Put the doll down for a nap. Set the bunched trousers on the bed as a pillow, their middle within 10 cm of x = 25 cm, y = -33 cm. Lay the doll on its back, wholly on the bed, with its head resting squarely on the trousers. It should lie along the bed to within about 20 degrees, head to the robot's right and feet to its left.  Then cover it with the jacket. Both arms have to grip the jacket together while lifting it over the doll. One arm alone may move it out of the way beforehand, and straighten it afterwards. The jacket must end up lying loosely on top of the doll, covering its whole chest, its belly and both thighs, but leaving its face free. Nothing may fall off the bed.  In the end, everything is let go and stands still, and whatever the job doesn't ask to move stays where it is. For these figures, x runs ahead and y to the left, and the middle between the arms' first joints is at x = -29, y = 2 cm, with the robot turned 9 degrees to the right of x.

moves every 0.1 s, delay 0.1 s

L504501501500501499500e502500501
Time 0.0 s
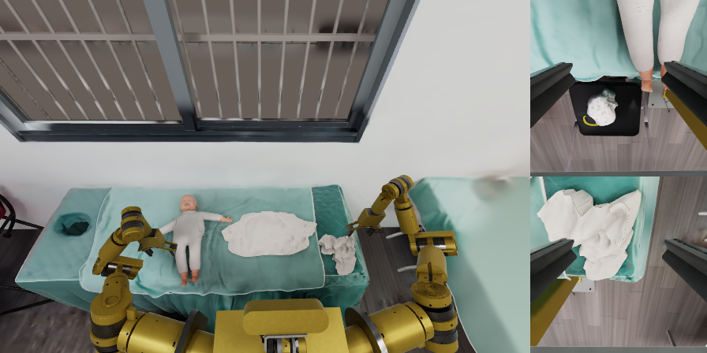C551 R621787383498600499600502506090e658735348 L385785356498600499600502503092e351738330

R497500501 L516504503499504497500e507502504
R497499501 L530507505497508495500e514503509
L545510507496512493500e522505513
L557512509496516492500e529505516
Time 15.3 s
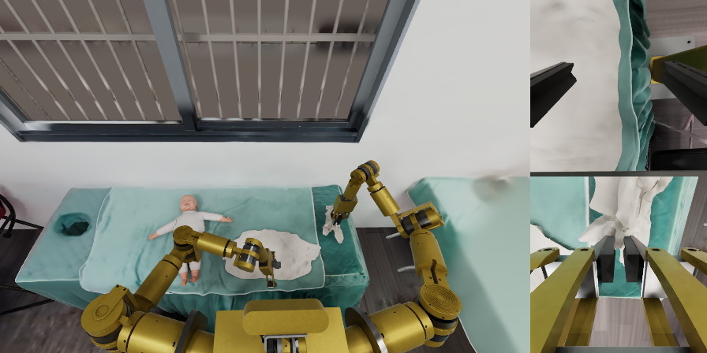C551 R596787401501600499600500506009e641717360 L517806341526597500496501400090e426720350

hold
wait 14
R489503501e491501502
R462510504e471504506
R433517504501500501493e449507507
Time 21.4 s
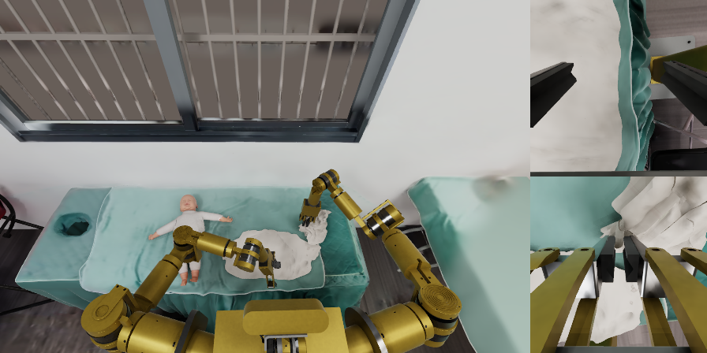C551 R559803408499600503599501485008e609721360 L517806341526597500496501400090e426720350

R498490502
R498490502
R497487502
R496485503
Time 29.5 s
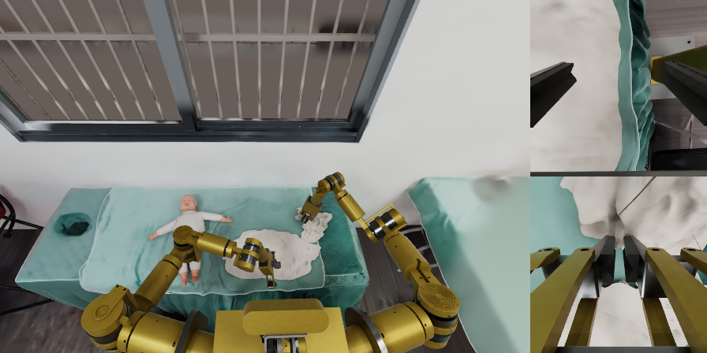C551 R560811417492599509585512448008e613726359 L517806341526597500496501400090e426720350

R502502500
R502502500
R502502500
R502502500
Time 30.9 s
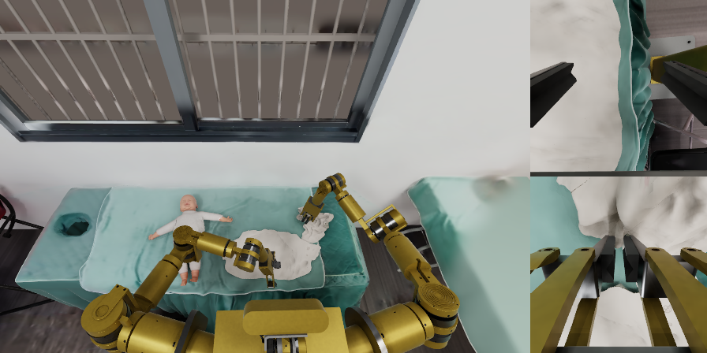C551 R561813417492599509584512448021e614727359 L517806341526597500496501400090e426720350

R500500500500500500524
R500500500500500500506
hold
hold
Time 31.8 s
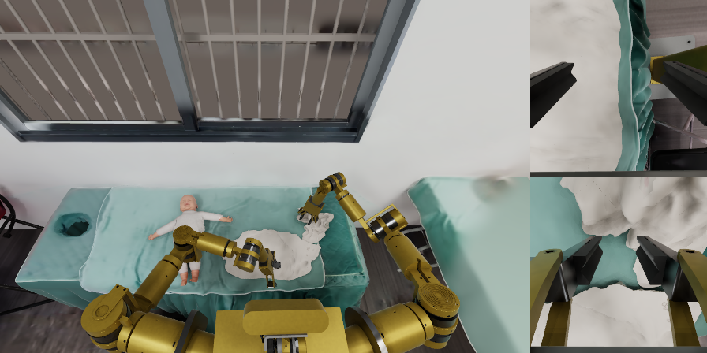C551 R561809417492599509584512448040e614725359 L517806341526597500496501400090e426720350

R500484501
R500490501
R500490502500500501540
R500487501500500501540
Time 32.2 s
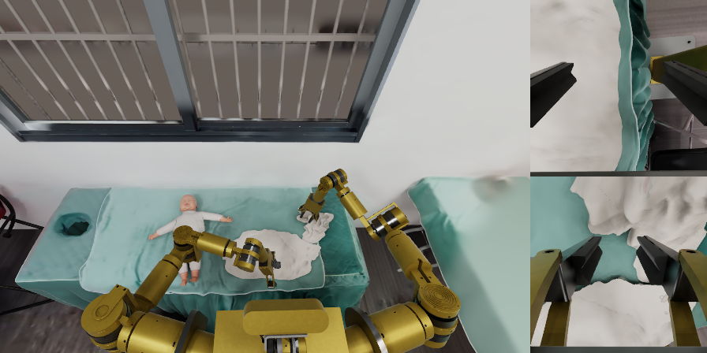C551 R561805417491599509584512447052e615723360 L517806341526597500496501400090e426720350

R500484501501500500539
R499485501501500500521
R499488501500500500509
R500494501
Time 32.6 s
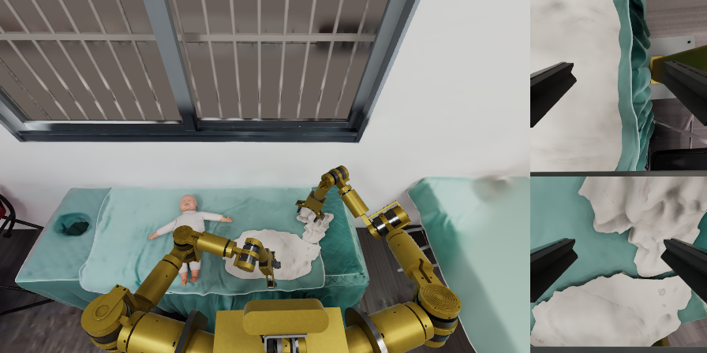C551 R561799417491599509584512448090e615721361 L517806341526597500496501400090e426720350

R500498501
hold
hold
R502498500501499500500e503501500
R508495501502494500500e512501500
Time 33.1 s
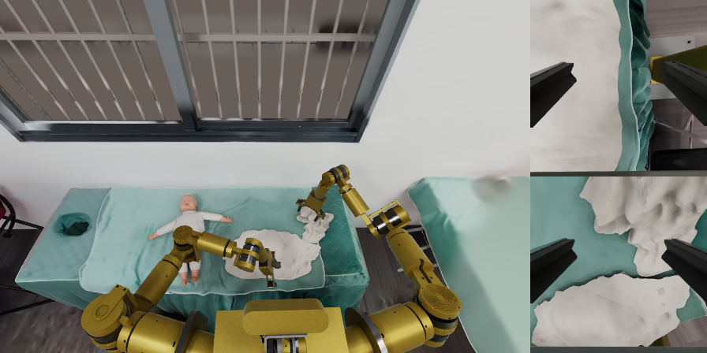C551 R561798417491599510584513448090e617721361 L517806341526597500496501400090e426720350

R516492502503488500500e523501500
R526489501505483500500e534502499
R533487497506478499500e544503497
R541488490506475498500e550501494
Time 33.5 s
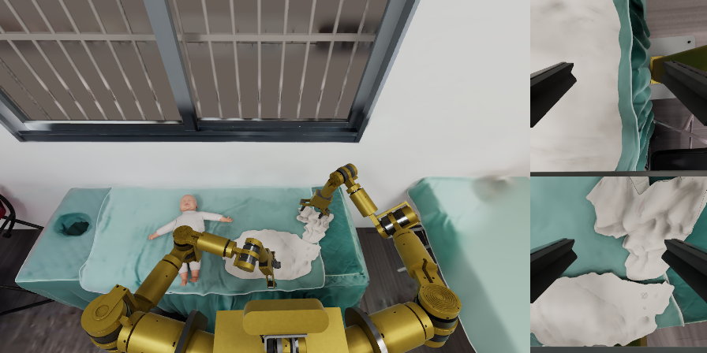C551 R569793417487598513595516473090e628721360 L517806341526597500496501400090e426720350

R545489481505472496500e554499490
R549492472505469494500e555496486
R550494464504468493500e555494483
R551498456502468492500e552493480
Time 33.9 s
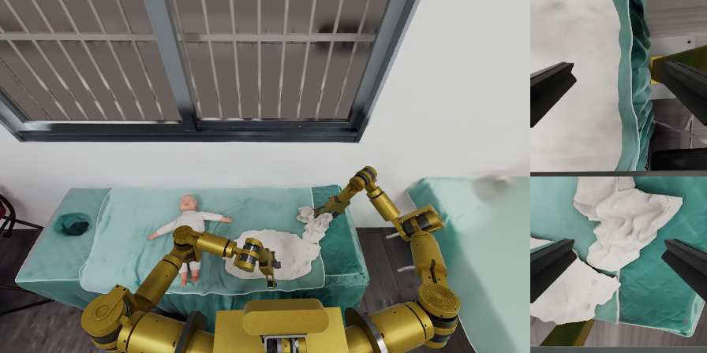C551 R586789406487598514597510521090e649720356 L517806341526597500496501400090e426720350

R549500452500470492500e547491479
R545502452499473492500e541490479
R538502457498478493500e533491481
R529502465498484495500e524493485
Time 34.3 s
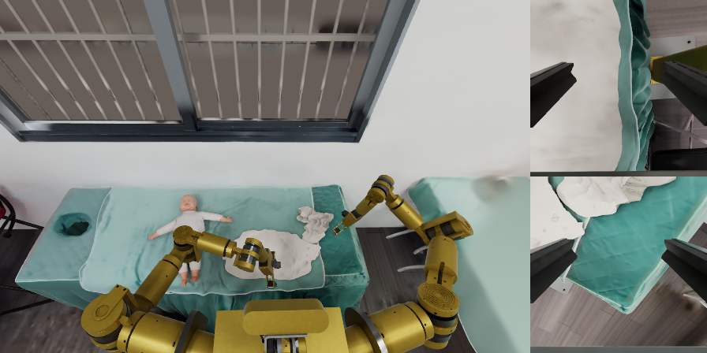C551 R604789386493599508580501560090e666717349 L517806341526597500496501400090e426720350

R518501479499490497500e515496490
R509501492499497499500e506498496
R502501499
hold
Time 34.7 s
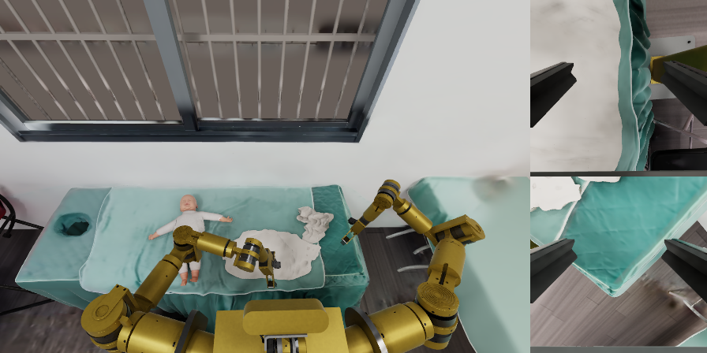C551 R609789381494600506575500566090e671716346 L517806341526597500496501400090e426720350

hold
hold
L497500507500497500500e497500501
L487500526501490501500e489500504
L472500551501480502500e478500508
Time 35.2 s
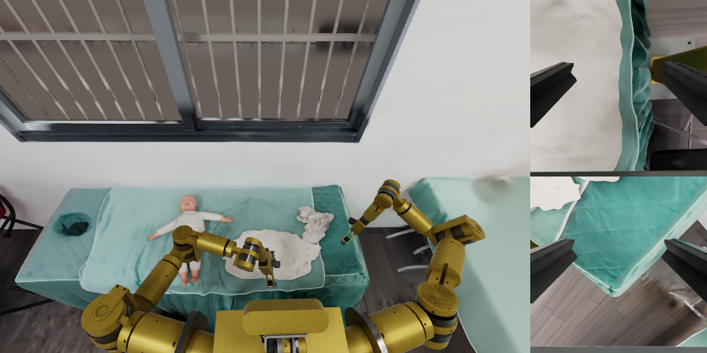C551 R609789381494600506575500566090e671716346 L515807345525597502503501400090e423720351

L457499572502471503500e468499510
L439497588503463503500e460498511
L422494596504457503500e452497510
L404492599504453503500e447496508
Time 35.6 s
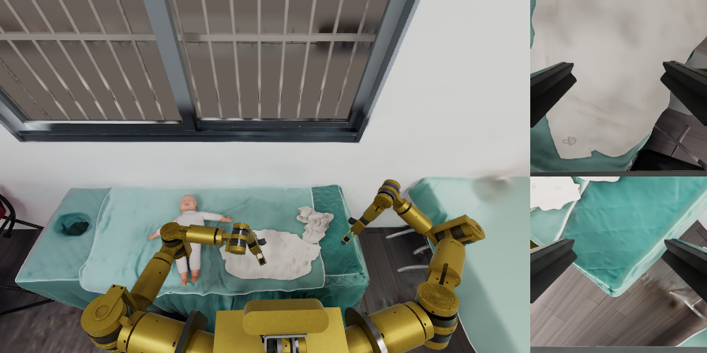C551 R609789381494600506575500566090e671716346 L485805383514597518560506420090e406719354

L391488593505451503500e444495504
L381485584506450502500e443495501
L378482570507452501500e444494497
L378481554507455501500e448494494
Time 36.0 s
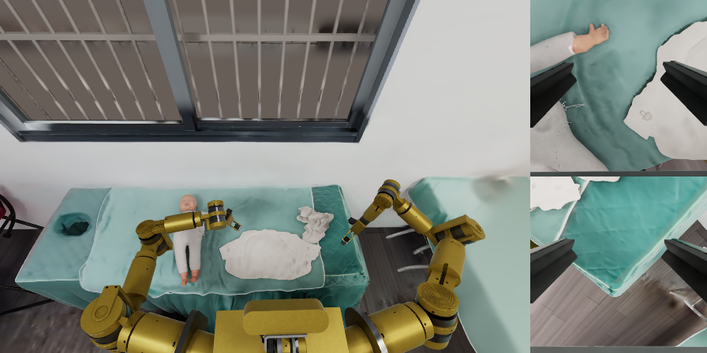C551 R609789381494600506575500566090e671716346 L442799411496596529595512472090e387717354

L388481539507460501500e454495492
L405483526506467501500e463495491
L428487515505475500500e472496492
L457492507503485500500e483498495
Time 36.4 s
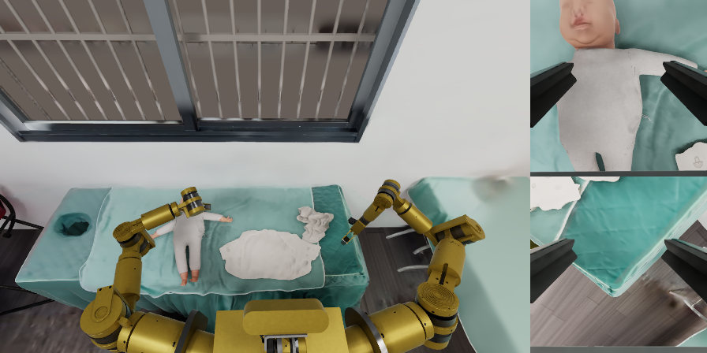C551 R609789381494600506575500566090e671716346 L402792422480593532596513523090e372715351

L482497502501495500500e494499498
L496499501
hold
hold
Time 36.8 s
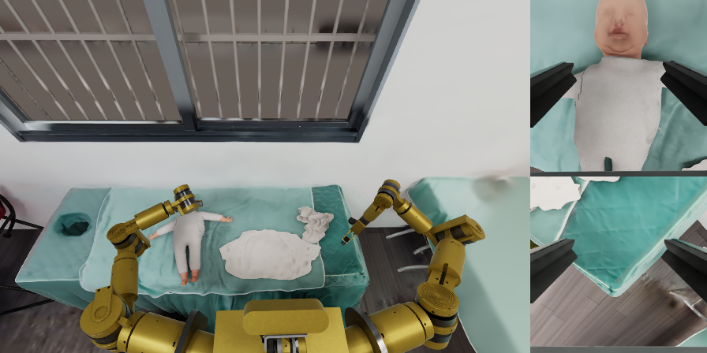C551 R609789381494600506575500566090e671716346 L398791423478592531595513528090e369715350

hold
L500506502
L500511503
L499514503
L499515503
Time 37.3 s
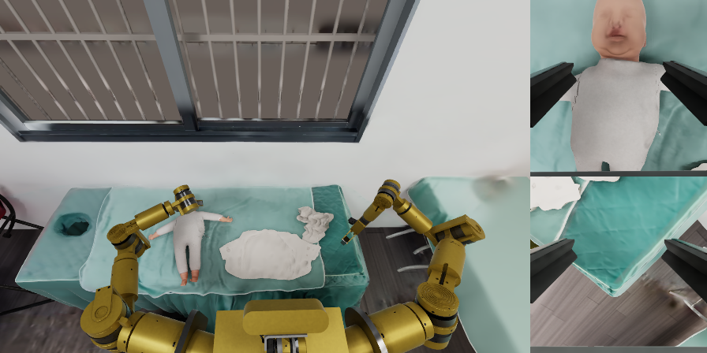C551 R609789381494600506575500566090e671716346 L398794424479592532595512528090e369716349

L500513502
L499513502
L498514503
L497515504
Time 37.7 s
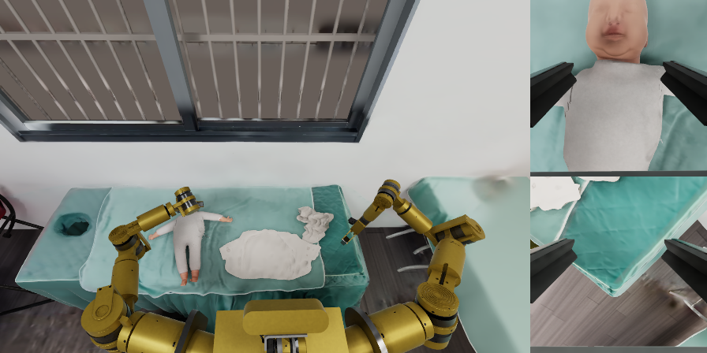C551 R609789381494600506575500566090e671716346 L397799426479592532595512528090e369718349

L497514504
L497514503
L497514503
L497514504
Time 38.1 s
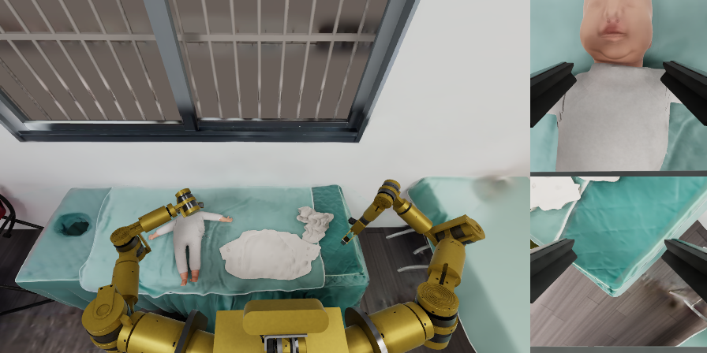C551 R609789381494600506575500566090e671716346 L396805428479592532595512528090e370720348

L498511503
L498511502
L498512503
L497514503
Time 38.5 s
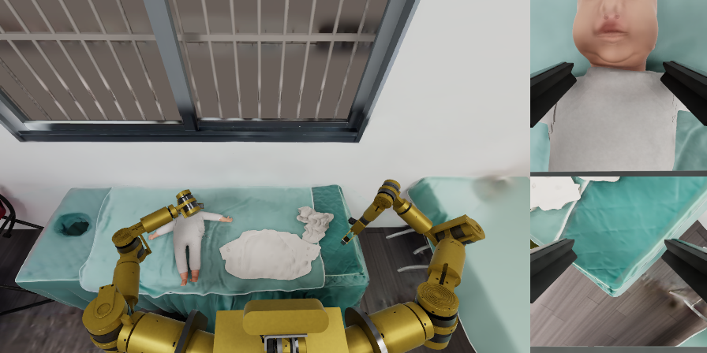C551 R609789381494600506575500566090e671716346 L395809430479592533595512528090e371722348

L497514503
L497512502
L498510502
L498510502
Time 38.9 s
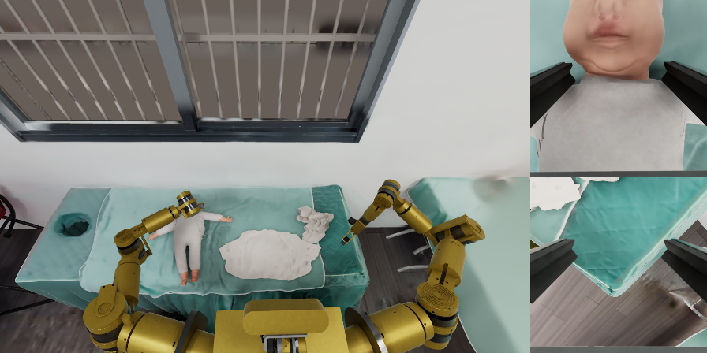C551 R609789381494600506575500566090e671716346 L394813432479592533595512528092e372724348

L498510501
L499506500499500501460
L500503499499500501460
L501501499500500500460
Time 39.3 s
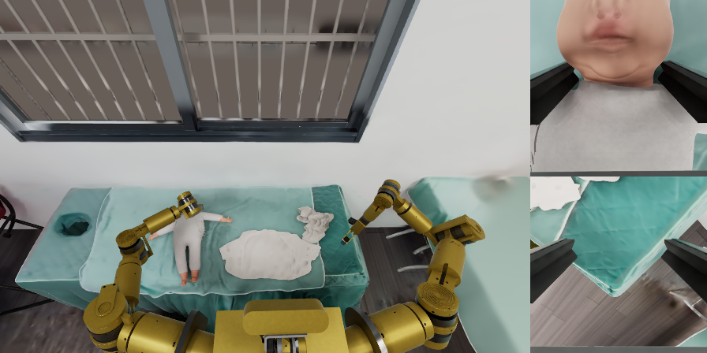C551 R609789381494600506575500566090e671716346 L393816432478592532595513528080e373724348

L501501499500500500460
L500501499500500500460
L500501499500500500460
L500495498502500500490
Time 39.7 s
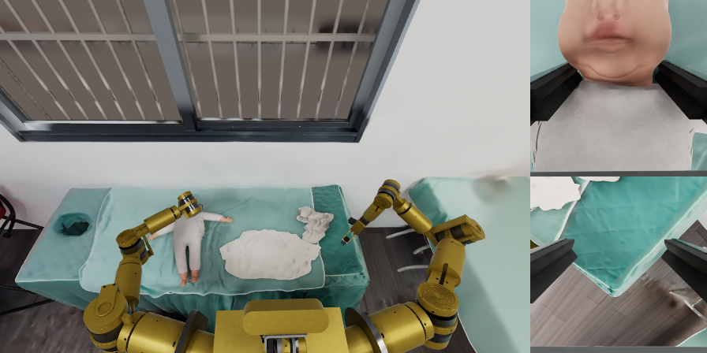C551 R609789381494600506575500566090e671716346 L393816432478592533595513528080e372724348

L500489498503500501490
L500488498504500501490
L500486499505500501490
L499488499504500501490
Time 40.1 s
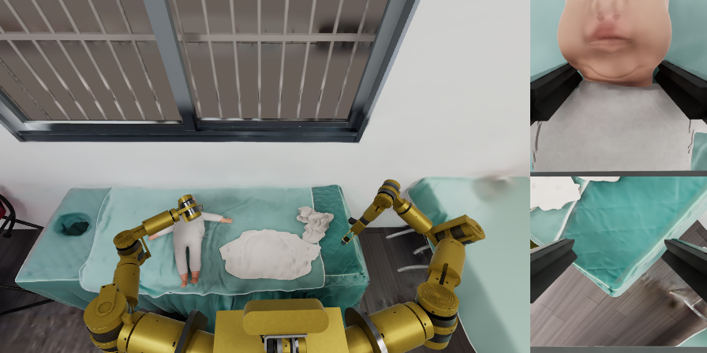C551 R609789381494600506575500566090e671716346 L394812431476590537595513529080e370725347

L499488499503501501490
L500487499504501501490
L500486500504500501490
L500486499504500501490
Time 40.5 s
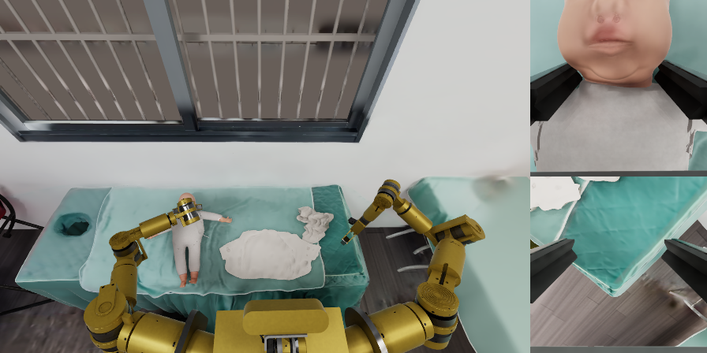C551 R609789381494600506575500566090e671716346 L394806430475587543595513530080e367724346

L500485499505500501490
L500485499505500501490
L500486499504500501490
L500489500503501500490
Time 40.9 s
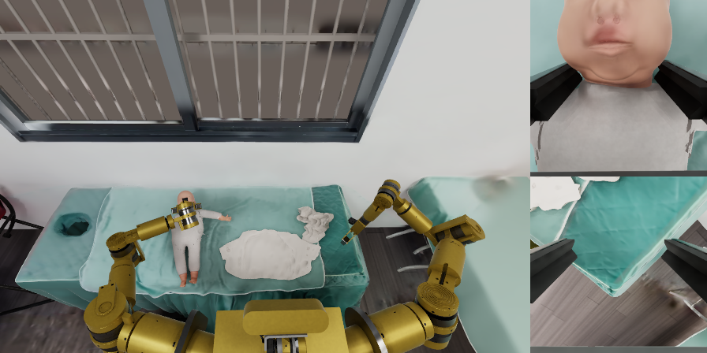C551 R609789381494600506575500566090e671716346 L394801430473584548594513530080e365724345

L500489500504501500490
L500486499505500501490
L500486499504500501490
L501486499504500501490
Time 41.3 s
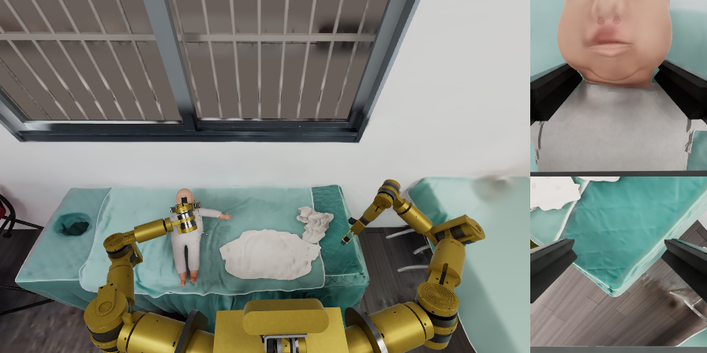C551 R609789381494600506575500566090e671716346 L394796429473581552594512531080e363724344

L500485499505500501490
L501485500505500501490
L500486499504500501490
L500490499503500501490
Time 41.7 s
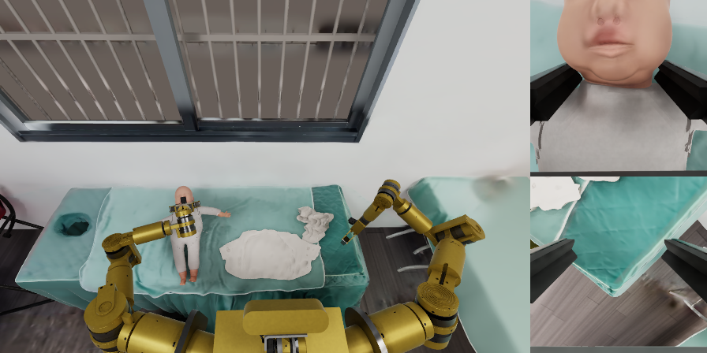C551 R609789381494600506575500566090e671716346 L394789429471577558594511532080e362724343

L500489500503500501490
L500487500504500501490
L501485500505501501490
L500485499505500501490
